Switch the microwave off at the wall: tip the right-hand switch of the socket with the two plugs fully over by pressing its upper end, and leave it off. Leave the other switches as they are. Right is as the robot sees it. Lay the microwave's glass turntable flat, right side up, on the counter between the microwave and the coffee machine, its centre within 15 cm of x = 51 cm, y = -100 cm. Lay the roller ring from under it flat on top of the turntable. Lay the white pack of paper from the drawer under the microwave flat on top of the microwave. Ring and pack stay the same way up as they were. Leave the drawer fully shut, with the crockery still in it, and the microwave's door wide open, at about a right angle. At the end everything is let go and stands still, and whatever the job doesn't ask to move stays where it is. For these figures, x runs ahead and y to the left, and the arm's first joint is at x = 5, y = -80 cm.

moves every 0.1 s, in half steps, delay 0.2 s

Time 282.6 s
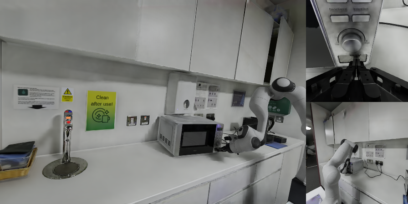C505 R645616539474553581595500531001e725486516

R496498506
R496498506
R498498505
R497498503
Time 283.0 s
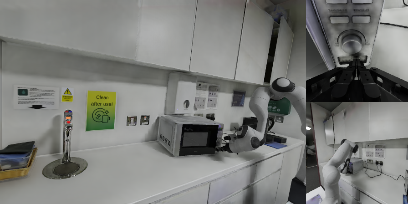C505 R645616540474553581595500531001e725486516

hold
hold
hold
R507488474
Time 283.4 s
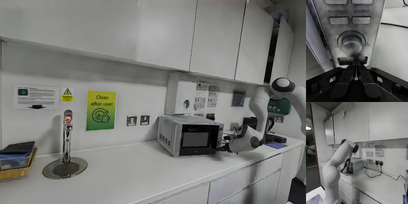C505 R645616540474554580595500531001e725485515

R519478446497500499499
R529470428496500499499
R525478452
R522462466492502496499
R518438468485502493499
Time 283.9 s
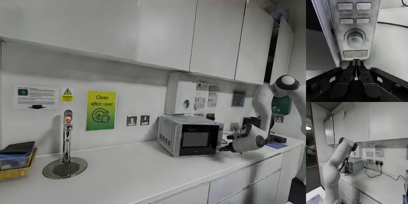C505 R647612531473554579595501532001e727480510

R511396471480500492499
R510388481480500492499
R509434495487502494499e529448347
R513454495488502491499e502478331
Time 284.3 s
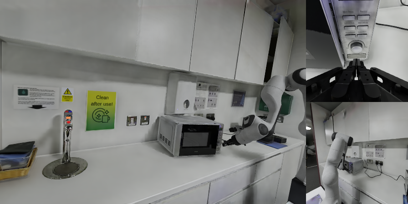C505 R648597526475563574595501532001e735468492

R511468490489502493499
R505440496485502495499
R504448494490502497499
R508442493485502495499
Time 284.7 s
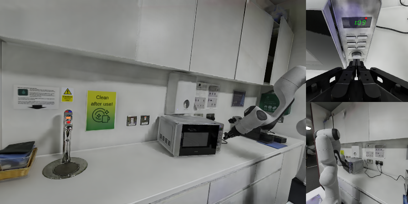C505 R648586526477569568595500532001e738461463

R509458495488502496499
R505430492483502495499
R498420494481502494499
R485404499478502491499
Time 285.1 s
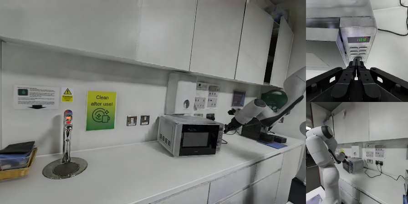C505 R646573525478575563595500532001e744462449

R458428513482502492499
R437456521483502494499
R440484522488502496499
R459494517492502496499
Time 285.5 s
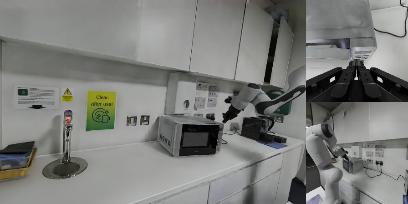C505 R640554527482583553595500532001e752460451

R479500506
R481502501497502499499
R485502505
R487504505495502498499
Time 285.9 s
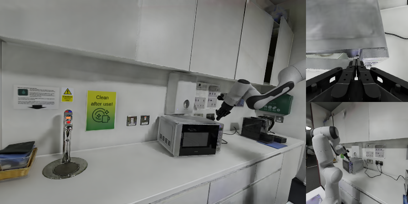C505 R631551531483585550595500532001e746460461

R490504502
R491504499
R491504499
R492504501
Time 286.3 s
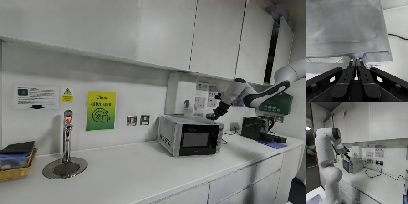C505 R628550532484586548595500532001e744460465

R496504499
R501506496
R504508494
R504508494
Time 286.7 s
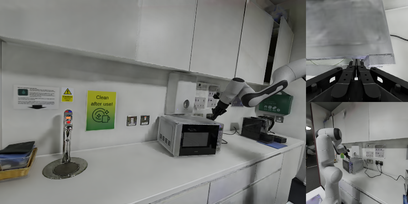C505 R625550533484586548595500532001e742460467

R504508494
R504508494
R502506495
hold
hold
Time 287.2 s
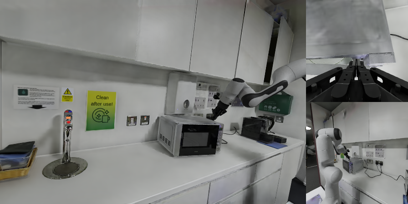C505 R626551533484586548595500531001e742461467

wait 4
R495514517
R489528534
R486542533
R489544517
R499532492
